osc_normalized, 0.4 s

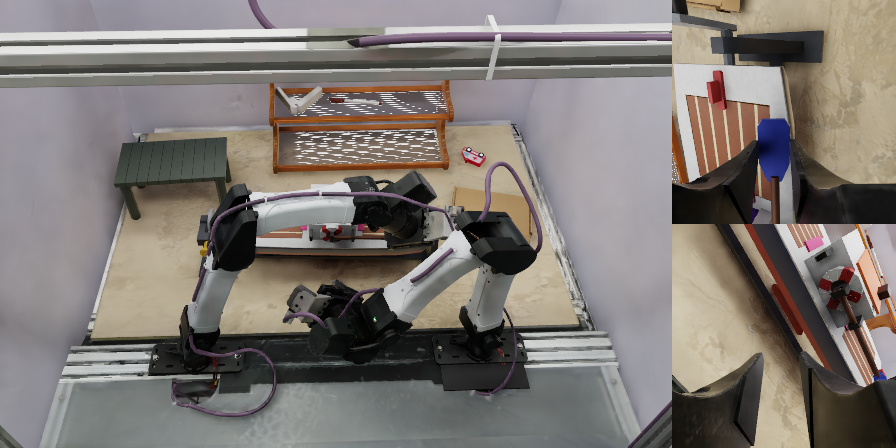R 75 13 146, 89 42 -20, 41 -50 76, 32. L 187 -155 178, 36 -51 -78, -90 4 -44, 25. Camera -638 29 1172, 66 -2 -75, -4 -100 0

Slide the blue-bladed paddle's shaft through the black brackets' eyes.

[0.000, 0.000, 0.000, 0.000, 0.000, 0.000, 0.28, -0.002, -0.003, 0.002, 0.000, 0.000, 0.000, 1.00]
